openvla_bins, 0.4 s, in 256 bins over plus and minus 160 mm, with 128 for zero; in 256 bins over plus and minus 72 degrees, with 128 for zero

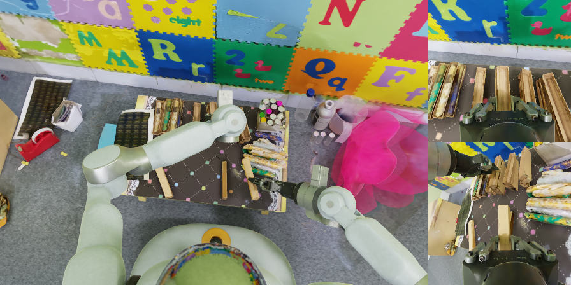R 125 121 1174, -69 -14 71, 69 17 70, 23. L 1 -87 1312, -13 -9 99, 99 0 13, 27. Camera 1249, 1 -39 -92

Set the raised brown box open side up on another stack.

128 128 128 128 128 128 50 130 130 127 127 128 128 101
